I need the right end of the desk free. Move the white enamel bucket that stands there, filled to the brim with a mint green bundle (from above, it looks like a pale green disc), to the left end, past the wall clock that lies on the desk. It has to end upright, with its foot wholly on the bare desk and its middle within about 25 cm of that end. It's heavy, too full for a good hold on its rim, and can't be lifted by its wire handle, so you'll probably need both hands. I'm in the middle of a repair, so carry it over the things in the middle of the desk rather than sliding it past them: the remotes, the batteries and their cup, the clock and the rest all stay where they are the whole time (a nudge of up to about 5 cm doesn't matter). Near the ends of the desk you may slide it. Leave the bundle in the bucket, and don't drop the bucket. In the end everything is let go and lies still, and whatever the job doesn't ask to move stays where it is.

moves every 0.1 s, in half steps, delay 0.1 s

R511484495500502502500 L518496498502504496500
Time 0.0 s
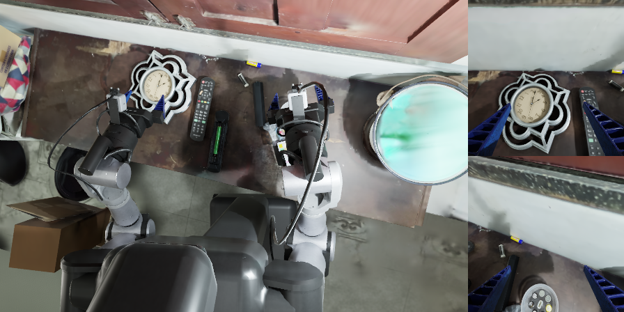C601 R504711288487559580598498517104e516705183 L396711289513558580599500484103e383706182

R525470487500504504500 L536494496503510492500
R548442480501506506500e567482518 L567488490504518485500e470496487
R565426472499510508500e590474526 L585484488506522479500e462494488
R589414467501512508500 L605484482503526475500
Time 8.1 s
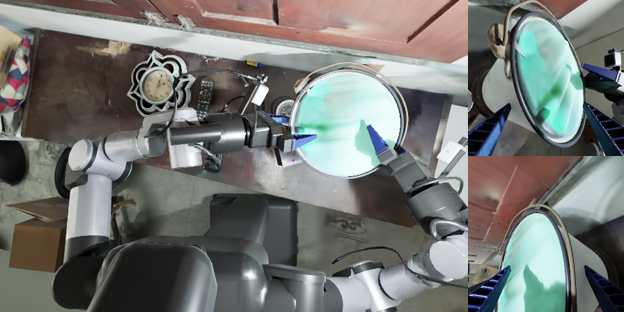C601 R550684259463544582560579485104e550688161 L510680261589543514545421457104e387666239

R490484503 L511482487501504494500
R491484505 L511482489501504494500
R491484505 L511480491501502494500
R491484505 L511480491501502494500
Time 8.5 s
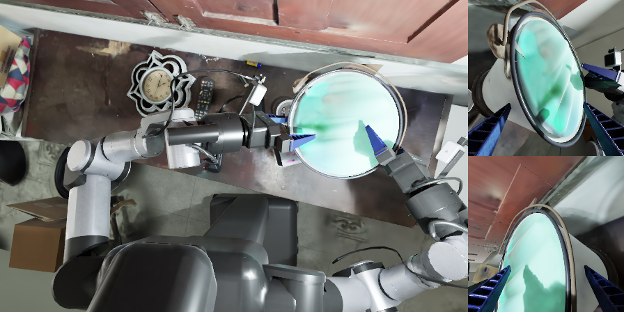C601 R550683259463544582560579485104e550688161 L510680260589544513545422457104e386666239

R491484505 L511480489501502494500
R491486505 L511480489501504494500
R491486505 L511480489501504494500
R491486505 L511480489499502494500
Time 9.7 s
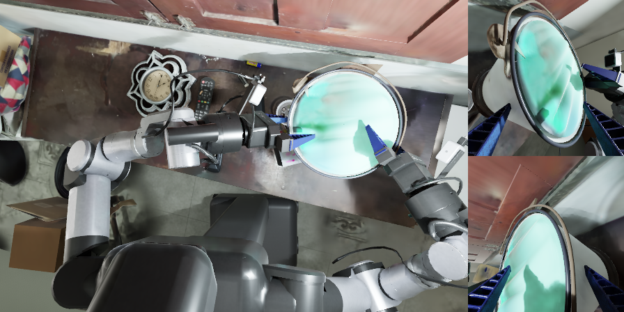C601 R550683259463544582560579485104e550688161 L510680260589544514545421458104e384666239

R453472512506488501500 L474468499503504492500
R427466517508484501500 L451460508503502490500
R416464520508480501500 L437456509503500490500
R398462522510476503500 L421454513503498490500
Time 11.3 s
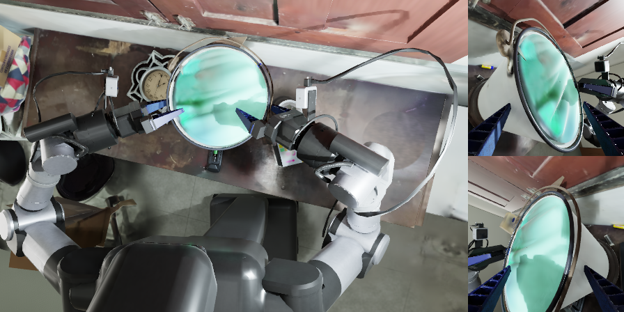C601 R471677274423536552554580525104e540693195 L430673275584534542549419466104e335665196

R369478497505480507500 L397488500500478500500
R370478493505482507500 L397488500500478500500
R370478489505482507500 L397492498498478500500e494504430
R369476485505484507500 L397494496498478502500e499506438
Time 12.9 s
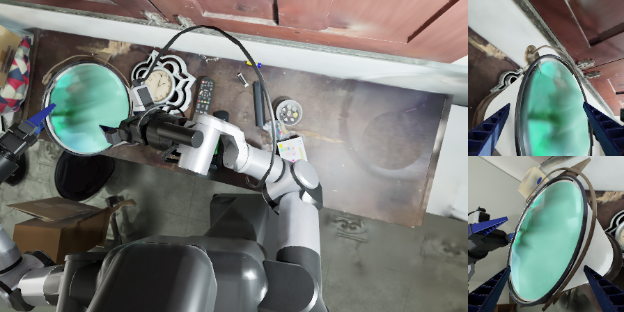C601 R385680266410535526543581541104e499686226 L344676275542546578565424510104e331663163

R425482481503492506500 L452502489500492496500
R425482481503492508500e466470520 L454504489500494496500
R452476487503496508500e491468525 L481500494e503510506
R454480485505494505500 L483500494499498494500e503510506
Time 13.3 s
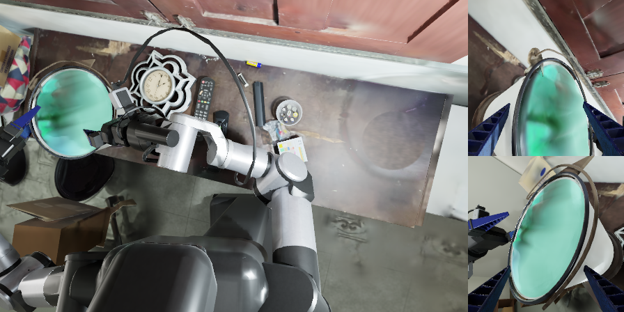C601 R374682263410537522543580541104e494681230 L333679273536547580564424516104e331663162

R465474490505496507500e490476517 L494496497e500504502
R452480482503494508500 L479502494502498498500
R463474490505496509500e490474515 L493502495e500502500
R452480485503494510500 L481506494500498496500
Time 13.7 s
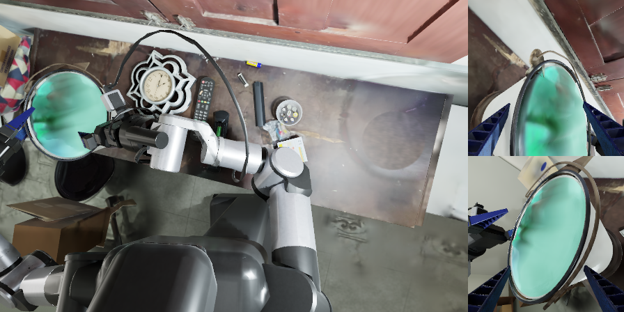C601 R368685262410537520543580542104e492676233 L327680272534547581563424518104e332664162

R463474490505496509500e488472516 L494502497e500502502
R454484487503494508500 L484508498500498496500
R465478492505494507500e485474512 L496504500e501504506
R454486487503496508500 L484512500502500496500
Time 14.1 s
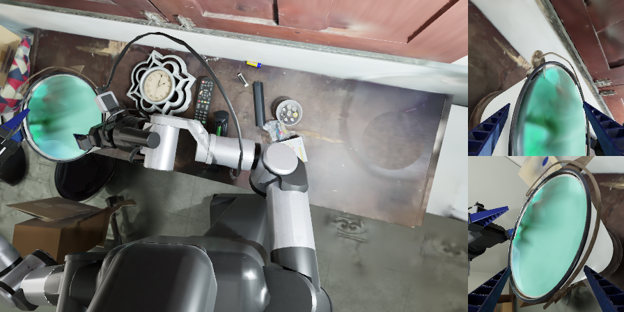C601 R364687261409538519542580543104e490672235 L321683272531548582562424521104e332664163

R465478492505496509500e483474510 L494504501e501502506
R463490490503496508500e481472510 L492514501502500496500
R472482499505498507500e489474509 L502508502e500504504
R479476494505498507500e493478509 L510500501e500504504
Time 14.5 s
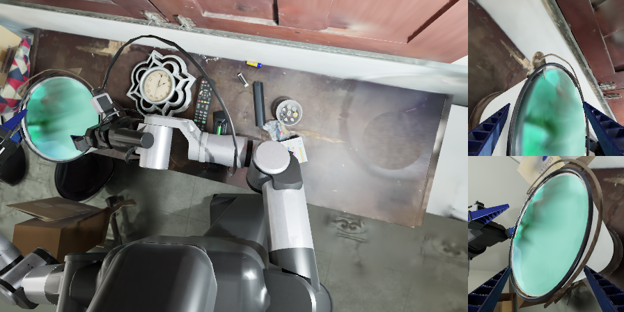C601 R359691261409538518542580543104e487668237 L316687271529548583561424523104e332665164

R471482493505496509500 L500508504502502498500
R469494494503494510500 L498520502
R473502491503496508500 L502528502
R479496494503498510500 L510522503
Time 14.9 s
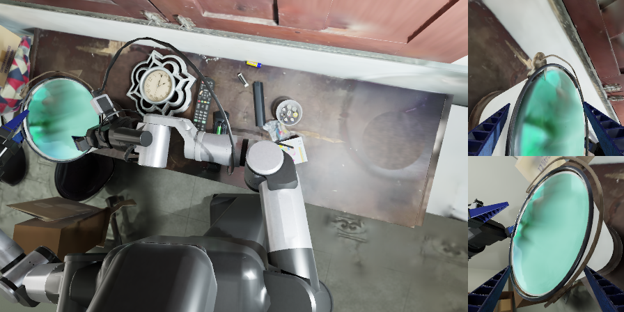C601 R356696261409538516542579544104e485666237 L314691271529548583561424523104e332666165

R483494494503498510500e497484506 L512518503
R485494494503498510500e497478508 L512516503
R487494495505498507500 L514516502
R496502498 L514518496
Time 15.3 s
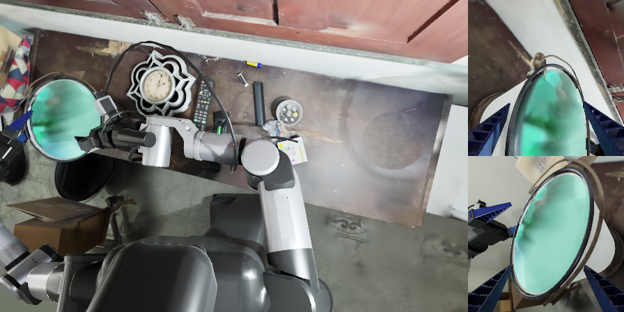C601 R355698260408536516539580545104e485665237 L313695272528547584561424523104e333668165

R502510502 L513520492497504494500
R504508502 L513514492497504494500
R502500504e502490504 L514504496
R498496504e501488506 L510504499
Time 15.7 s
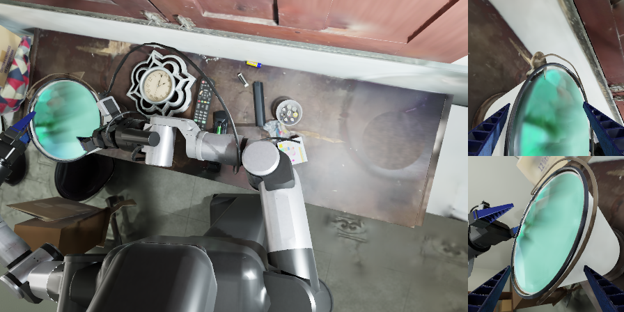C601 R356700260408535516538581544104e485665237 L313697271529547583560423522104e333669166

R498494502 L508504499
R498494502 L508504497
R498492502 L510502497
R498492502 L508502497
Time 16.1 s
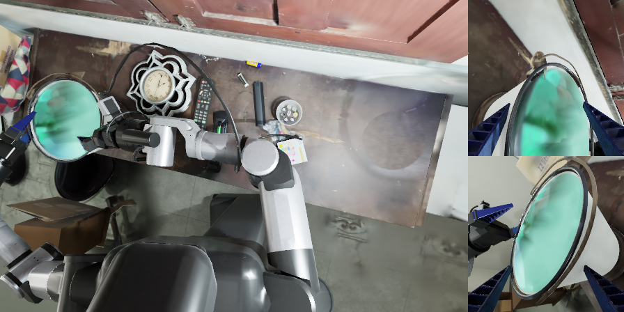C601 R356701260408535516538581545104e486664238 L313697271529547583560423522104e333669166

R498494502 L508502499
R498494500 L508502499
R498494500 L508502499
R498494500 L506502499
R498494500 L506502499
R498494500 L506502499
R498494500 L506502499
R498494500 L506502499
R498494498 L506502499
R512498499 L492498499
R526500499 L478496501500500500500
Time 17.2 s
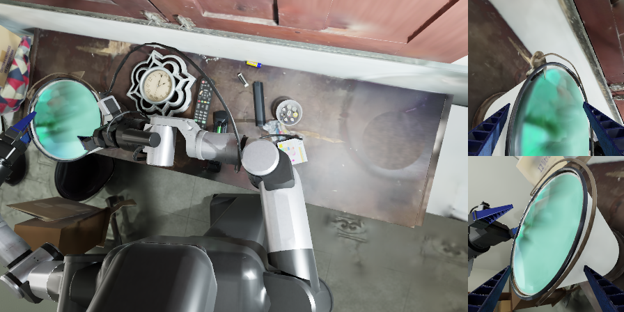C601 R356699261407533516537581546104e488664238 L313697271531547583560423522104e333668166

R552502500 L466466500499496506500
R575506501 L459440497499494510500
R599500503 L479418488497486527500
R615498499 L500416482492478537500
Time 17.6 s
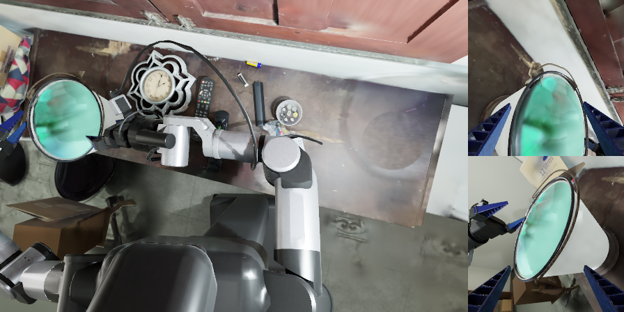C601 R370697261407532516536581546104e502665239 L307687270522551583563428528104e331662164

R627498505499504494500 L524430481489478546500
R629496505499504494500 L532454482485476546500
R630496511501504494500 L561482487481476541500e500454466
R577504505e566496480 L550494496489488523500e499478490
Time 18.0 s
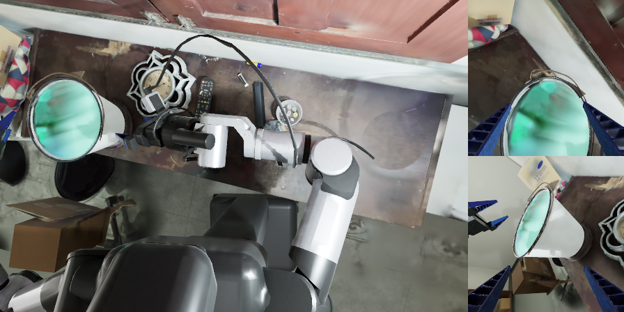C601 R392694263408533519538580546104e522663238 L312678267493561579573449546104e331653153

R577506505501504494500e565498474 L566500498488488521500
R606498514502508496500 L588512494479470525500
R632498531505512493500 L634516496475472527500
R624498524505510491500 L640526494473470523500
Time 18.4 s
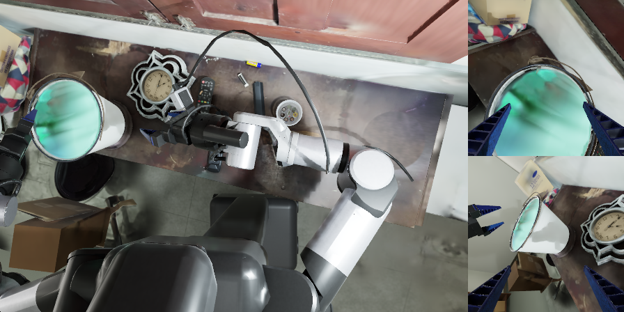C601 R415691267409534525542577547104e541656232 L330680265469569565569469566104e329638163

R620500526505510489500 L646528493472468521500e532282726
R604504524503510492500 L635540470468462522500e609254747
R587504524503510492500e549478454 L637560452466458520500e681282755
R564510515501506492500e534494464 L605578433470456520500e701352720
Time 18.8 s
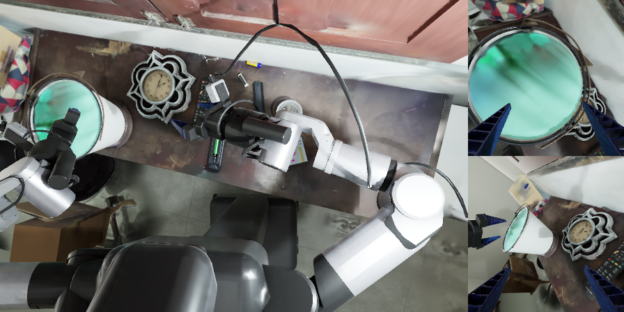C601 R436689273413537533549573548104e555647224 L355688262453577543555487583104e338611196

R548508511499506494500 L588594427476460517500e693432685
R527510503 L536604460485480510500e613506622
R512512499 L486596504494498503500
R506512497 L463566514
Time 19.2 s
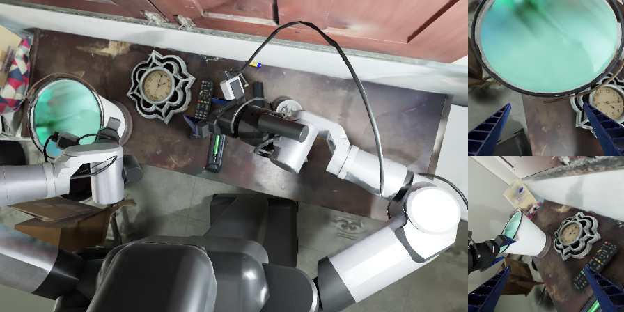C601 R441688274414538535551572547104e558646220 L362706254441576526540500592104e361600223

R506512497 L467540514
R506512497 L468518518
R506512497 L468508518
R506510497 L454502523
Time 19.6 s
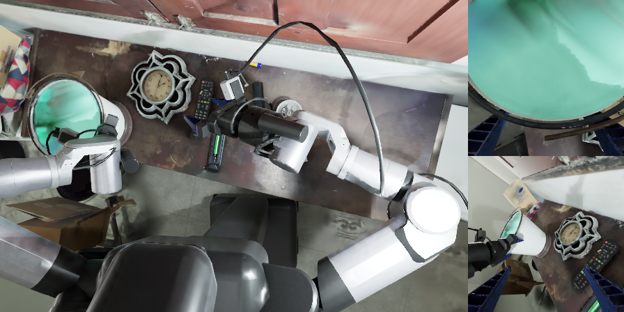C601 R441689274415539535552572547104e558646220 L356711257441577525540501592104e357604223

R504508500 L439500527
R502504500 L427498531
L426498537
L424498539
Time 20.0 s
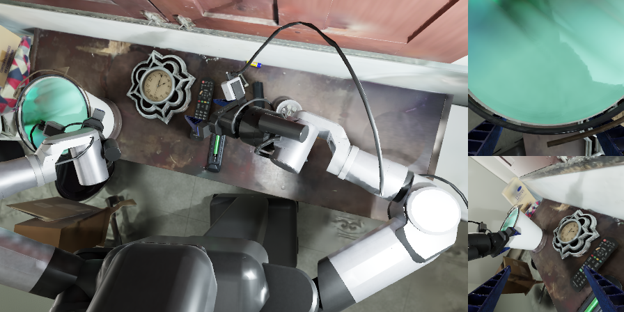C601 R442690274415539535552572547104e559646220 L343712262441577525540501592104e350606218

L426496539
L424496537
L424498537
L424498537
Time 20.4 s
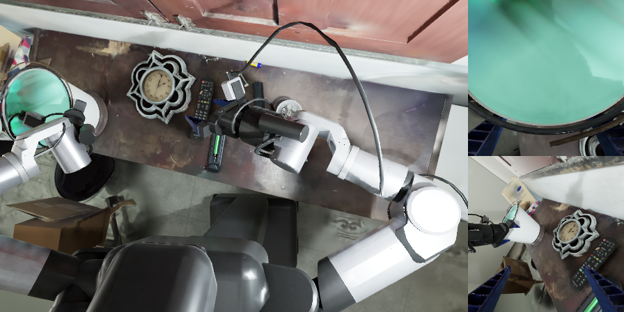C601 R442690274415539535552572546104e559646220 L330712268441577525540501592104e346607214

L424498535
L437496528
L452496522
L475498513
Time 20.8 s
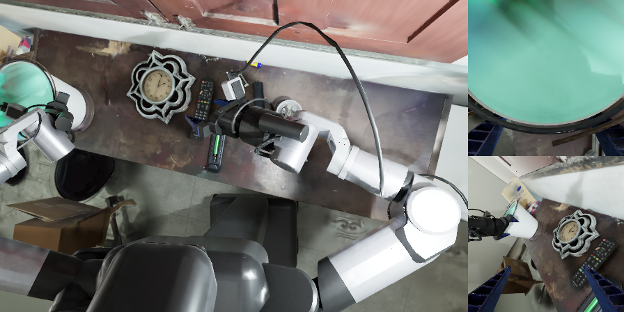C601 R442690274415539535552572546104e559646220 L317712273441577525540501592104e343609212

L489498507
L496498504
L496498504
L496498504
L496498504
L496498502
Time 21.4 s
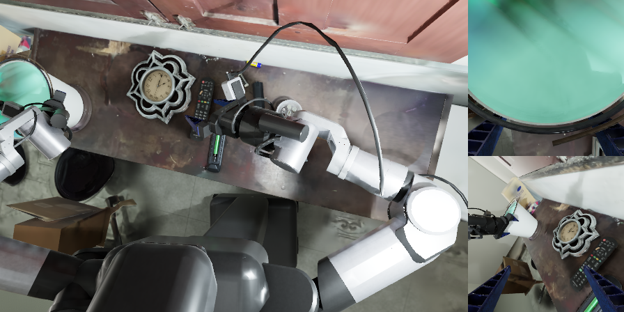C601 R442690274415539535552572546104e559646220 L315712274441577525539500592104e343609212

hold
hold
L514494496
L529490491
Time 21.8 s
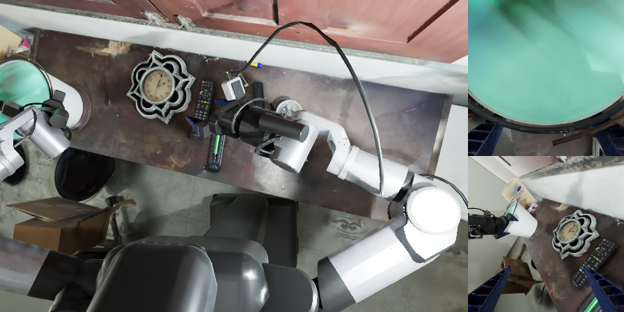C601 R442690274415539535552572546104e559646220 L315711274441576525540500592104e343609212

L550474482
L560458477
L558444481
L548434484
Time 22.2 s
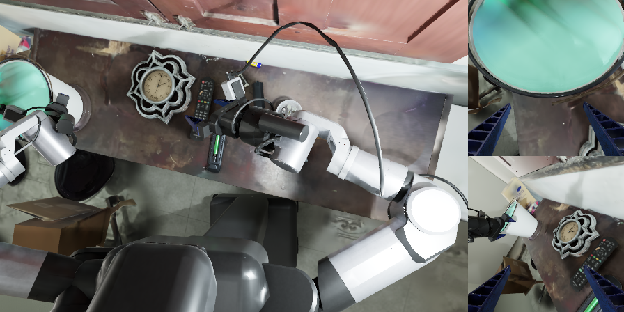C601 R442690274415539535552572546104e559646220 L325703270440576525539501592104e342606208

L533444492
L522458495
L512478497
L508494499
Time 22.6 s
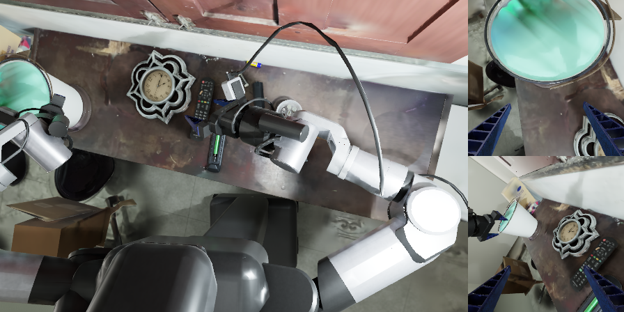C601 R442690274415539535552572546104e559646220 L329694269440576525539500592104e341604204

L506502499
L504502500
L504502500
L506502497
L504502498
L502500500
